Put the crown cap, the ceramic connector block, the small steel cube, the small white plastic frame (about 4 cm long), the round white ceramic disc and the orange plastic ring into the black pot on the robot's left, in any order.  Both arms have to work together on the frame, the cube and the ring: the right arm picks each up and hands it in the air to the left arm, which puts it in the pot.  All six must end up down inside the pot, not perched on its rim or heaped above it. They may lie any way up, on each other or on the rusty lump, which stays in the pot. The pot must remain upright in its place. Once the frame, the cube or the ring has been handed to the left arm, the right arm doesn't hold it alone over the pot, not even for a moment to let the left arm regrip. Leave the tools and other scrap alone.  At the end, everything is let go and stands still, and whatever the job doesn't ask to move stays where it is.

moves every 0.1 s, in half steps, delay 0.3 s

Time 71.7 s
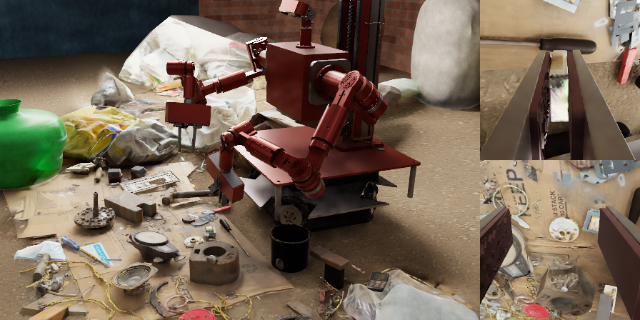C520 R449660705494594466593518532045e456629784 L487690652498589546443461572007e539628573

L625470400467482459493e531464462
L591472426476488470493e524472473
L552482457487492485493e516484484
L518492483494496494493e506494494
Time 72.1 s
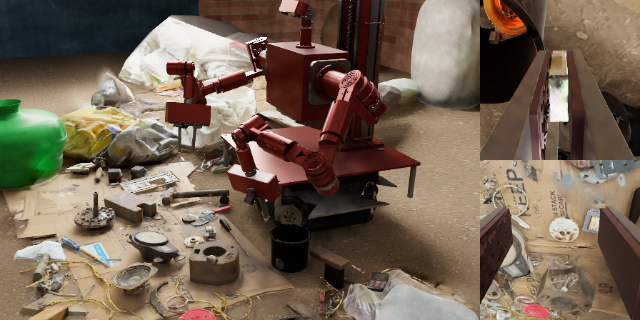C520 R449660705494594466593518532045e456629784 L518688628527593527425503566007e546620562

L503498496
hold
hold
hold
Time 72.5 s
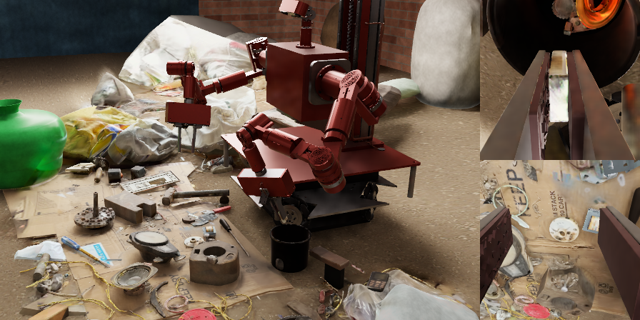C520 R449660705494594466593518532045e456629784 L531684617539590518422522559007e549616558

L504512500e502510503
L511544499493500499493e505538513
L520576498484500500493e511566528
L529594502481500499493e521584537
L535594505483498498493e529584539
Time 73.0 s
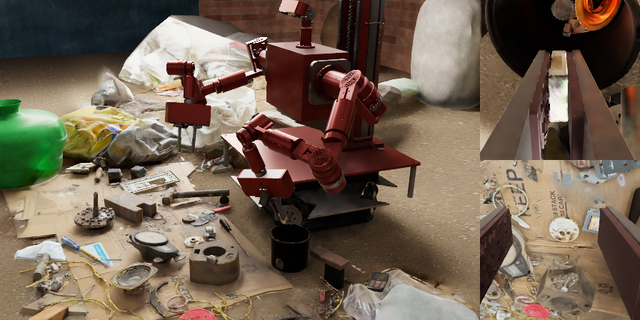C520 R449660705494594466593518532045e456629784 L531686617539591517422523559007e550619559

L534576508487498501493e531570535
L523548508491498500493e523544524
L510518506e508516509
L504502503
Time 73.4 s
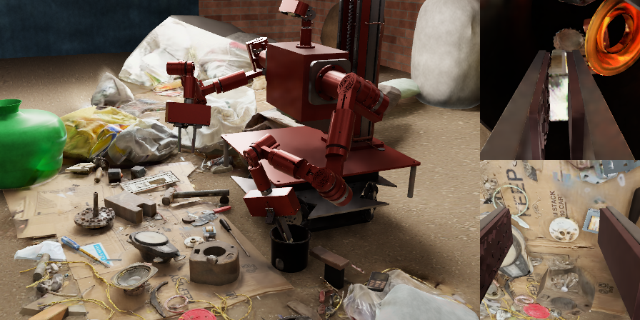C520 R449660705494594466593518532045e456629784 L536705617539592505421530554007e553633566

hold
hold
hold
L499500498500500500527
